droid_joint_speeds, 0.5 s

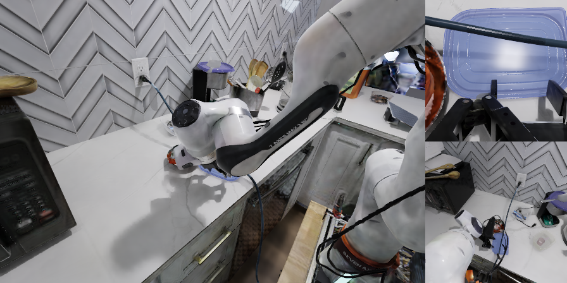R joints 17 -2 3 -139 -37 124 -54, 448 44 25, 5 -53 -85, -99 -13 2, 60. Camera 163 511 504, 47 -69 -55, -80 -60 7

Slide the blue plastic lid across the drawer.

[0.00, 0.00, 0.00, 0.00, 0.00, 0.01, -0.01, 0.32]
